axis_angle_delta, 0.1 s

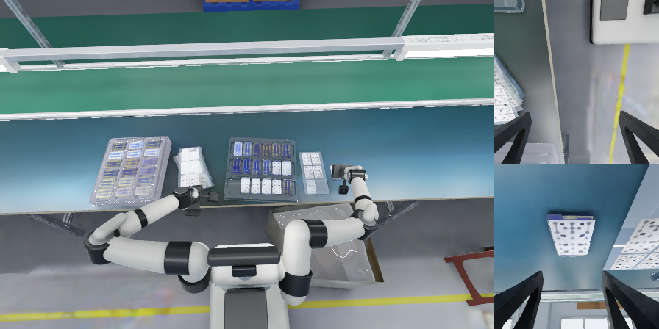R 502 -492 59, 57 -3 -82, 7 100 1, 58. L 300 215 153, -1 -2 -100, -100 1 1, 89. Camera -114 -9 1264, 48 -1 -87, -3 -100 -1

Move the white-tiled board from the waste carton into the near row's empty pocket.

right position: -0.3 0.2 -0.7; rotation: -0.05 0.99 -0.12 1.0; gripper: 6.0
left position: 0.0 0.0 0.0
